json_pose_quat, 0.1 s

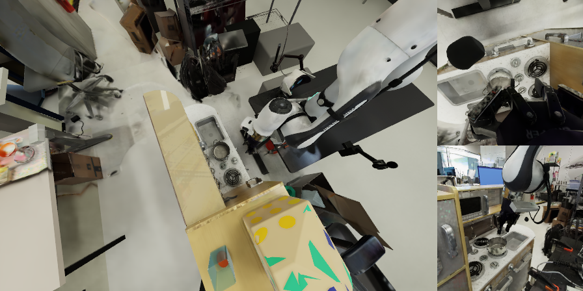R 553 85 307, 18 10 -98, 17 98 13, 44. Camera 761 194 986, -9 -26 -96, -93 36 -1
{"arm": {"position": [0.553, 0.085, 0.307], "rotation": [0.084, 0.092, 0.990, 0.058], "gripper": 0.044}}

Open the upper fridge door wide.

{"arm": {"position": [0.514, 0.133, 0.361], "rotation": [0.117, 0.014, 0.992, 0.054]}}
